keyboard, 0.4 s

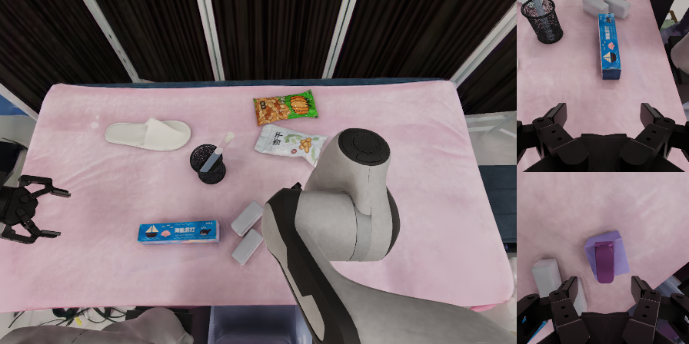R 91 689 146, -11 99 -10, 68 0 -73, 61. L -481 681 166, 64 77 -2, -2 -1 -100, 85. Camera 853, -3 93 36, 100 3 0

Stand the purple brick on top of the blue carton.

R> f46 s1 q2 x6
